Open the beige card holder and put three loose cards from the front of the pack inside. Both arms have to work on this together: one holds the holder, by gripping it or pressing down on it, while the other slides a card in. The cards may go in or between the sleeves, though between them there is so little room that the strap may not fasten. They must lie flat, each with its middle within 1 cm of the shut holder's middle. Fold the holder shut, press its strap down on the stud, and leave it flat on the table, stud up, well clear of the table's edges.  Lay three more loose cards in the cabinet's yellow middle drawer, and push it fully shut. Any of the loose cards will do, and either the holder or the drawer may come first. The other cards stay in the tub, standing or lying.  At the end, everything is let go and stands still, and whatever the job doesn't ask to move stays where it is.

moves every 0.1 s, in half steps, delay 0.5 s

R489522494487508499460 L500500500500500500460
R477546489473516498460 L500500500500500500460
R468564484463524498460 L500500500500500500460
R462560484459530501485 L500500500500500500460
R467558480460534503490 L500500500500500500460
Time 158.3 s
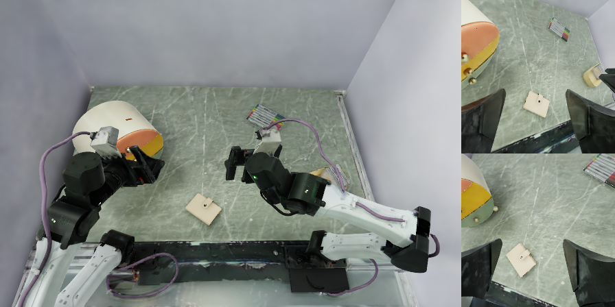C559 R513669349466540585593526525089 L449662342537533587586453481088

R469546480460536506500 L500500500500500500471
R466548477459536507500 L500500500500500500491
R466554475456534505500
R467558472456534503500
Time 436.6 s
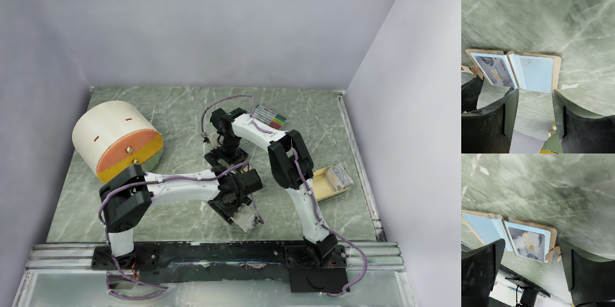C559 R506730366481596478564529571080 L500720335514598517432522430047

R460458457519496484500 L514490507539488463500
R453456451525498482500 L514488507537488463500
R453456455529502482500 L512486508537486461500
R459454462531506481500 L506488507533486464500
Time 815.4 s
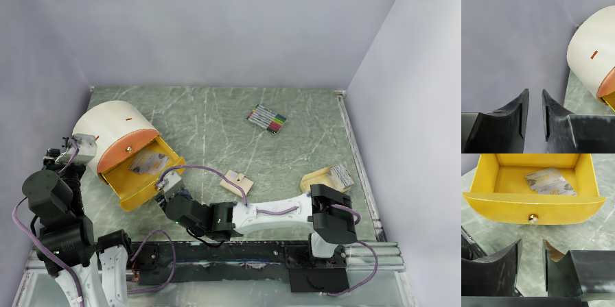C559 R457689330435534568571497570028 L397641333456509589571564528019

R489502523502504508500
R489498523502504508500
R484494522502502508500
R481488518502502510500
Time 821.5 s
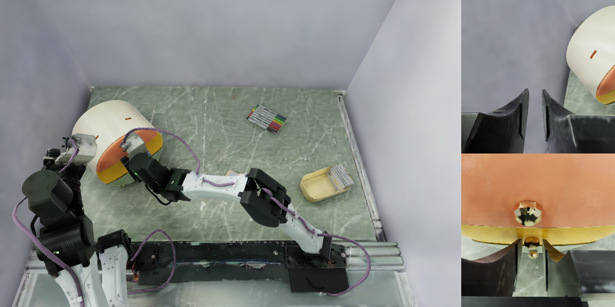C559 R426698363435531569572498569028 L397641333456509589571564528019

R498496500
R498496500
R515492483
R528488467
R540488459
R536476459
R530452461501502506500
R524446460504502507500
R528458457
R528470461
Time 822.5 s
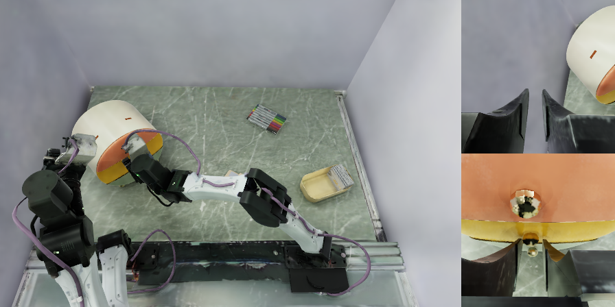C559 R428702362435532569572498569028 L397641333456509589571564528019

R527476465
R528478467
R530478467
R530474467
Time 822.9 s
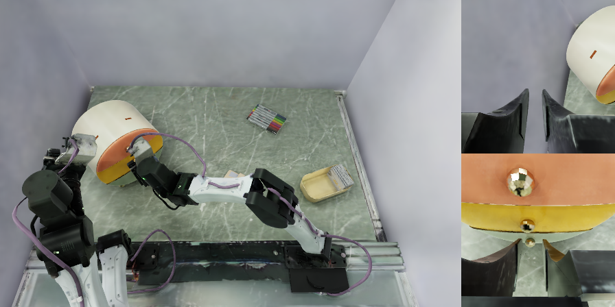C559 R431699359434531569572498570028 L397641333456509589571564528019

R524474470
R519474475
R516478478
R518484480
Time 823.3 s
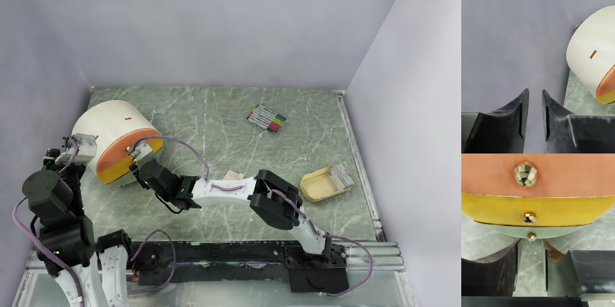C559 R433699357434531569572497570028 L397641333456509589571564528019

R518484480
R515484483
R508488490
R507502496
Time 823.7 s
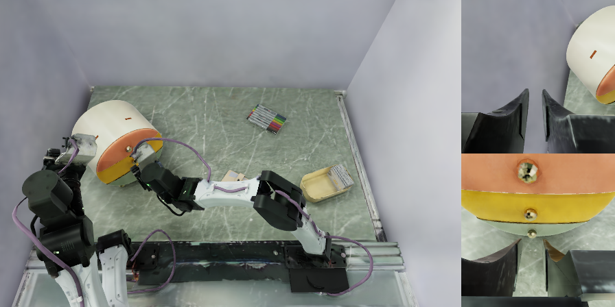C559 R434697355434530569572497570028 L397641333456509589571564528019

R506516501
R506520501497500495500
R502516500
R500512500
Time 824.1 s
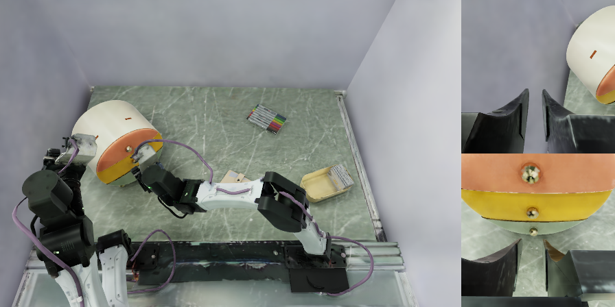C559 R436694353434529569572499569028 L397641333456509589571564528019

R498506500
R498504500
R498504500
R498504500
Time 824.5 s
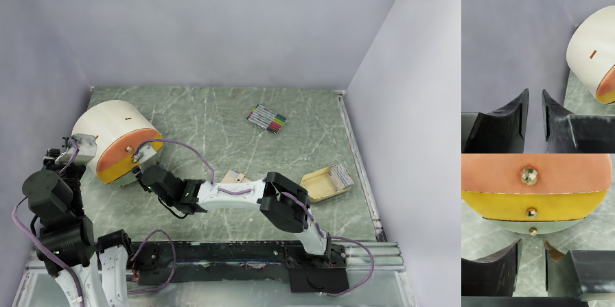C559 R436694353435529570573499568028 L397641333456509589571564528019

R498504500
R498504500
R498504500
R498504498
R498504498
R498504498
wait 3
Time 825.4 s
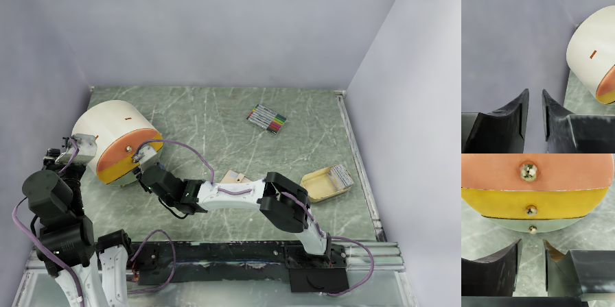C559 R437695352435530570573499569028 L397641333456509589571564528019

hold
hold
hold
hold
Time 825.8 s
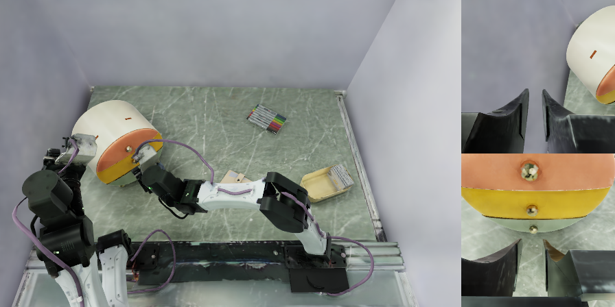C559 R437695352435530569572499569028 L397641333456509589571564528019

hold
hold
hold
hold
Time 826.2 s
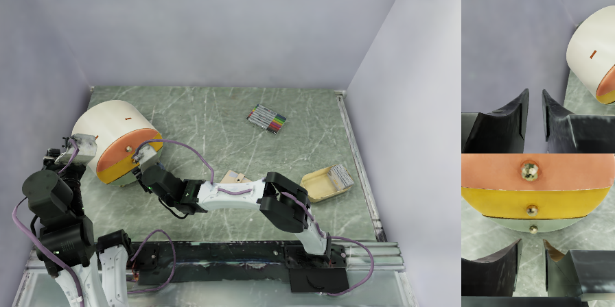C559 R437695352435530569572499569028 L397641333456509589571564528019

done
